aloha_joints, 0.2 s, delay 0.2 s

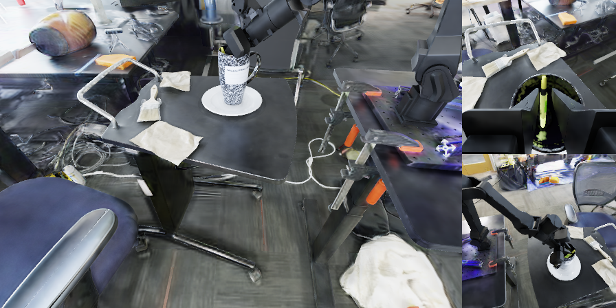R joints -16 101 51 12 0 1, 443 -130 161, 75 -22 -62, -29 -96 0, 17. Camera 304 492 376, 16 -70 -69, -98 -22 1
[-0.283, 1.765, 0.886, 0.206, 0.005, 0.009, 0.20]

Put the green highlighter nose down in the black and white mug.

[-0.283, 1.671, 0.901, 0.098, 0.005, 0.009, 0.20]
